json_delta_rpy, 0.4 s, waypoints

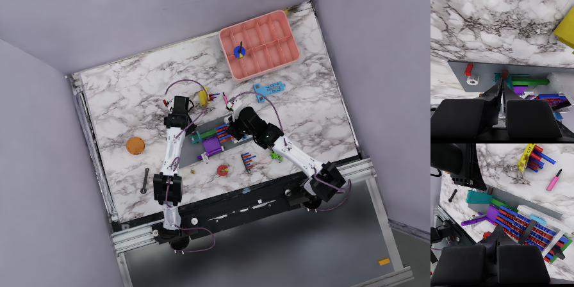R 335 -33 133, 41 62 -67, 44 -77 -45, 0. L 386 118 52, 7 -7 -99, 25 -97 9, 0. Camera 228 49 1462, 5 -1 -100, -29 -96 0

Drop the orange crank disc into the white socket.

{"right": {"position": {"x": 0.1, "y": 0.0, "z": 0.2}}, "left": {"position": {"x": 23.3, "y": -3.5, "z": -1.9}, "rotation": {"roll": -1.0, "pitch": -5.0, "yaw": 0.0}}}
